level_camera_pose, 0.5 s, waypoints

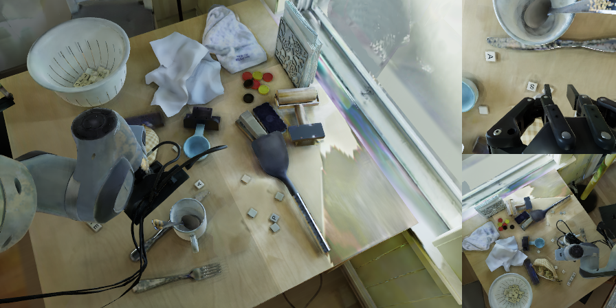R -192 820 300, 4 100 2, -69 4 -72, 31. Camera 897, 1 89 45, 100 -1 0
R452705325504600502431504428031

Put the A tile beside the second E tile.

R480710341500600500429500430031
